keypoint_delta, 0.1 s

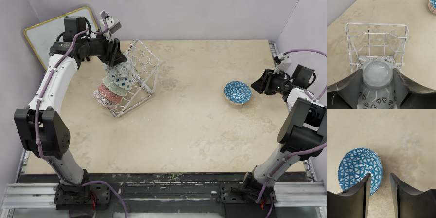R 403 857 597, -40 50 77, 91 31 28, 31. L -155 694 616, 71 47 53, 62 -6 -78, 49. Camera 963, 1 87 48, 100 -1 0

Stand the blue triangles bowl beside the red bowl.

R499500499493496498500499502 L499491497476495538528487473
